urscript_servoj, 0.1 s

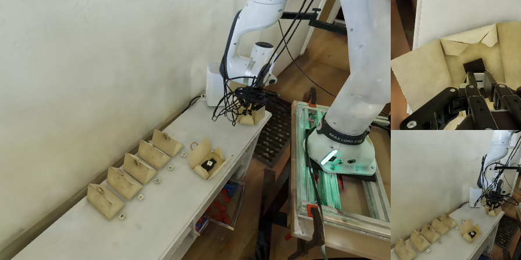R joints -23 37 -5 -142 77 177 -4, 276 -247 27, -1 -1 -100, 99 -16 -1, 17. Camera 298 571 764, 19 -64 -75, -96 -29 0
servoj([-0.3976, 0.6490, -0.0943, -2.4858, 1.3375, 3.0903, -0.0673])
rq_move(206)

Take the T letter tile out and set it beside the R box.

servoj([-0.1558, 0.3910, -0.3353, -2.6803, 0.9836, 2.9819, 0.1804])
rq_move(254)
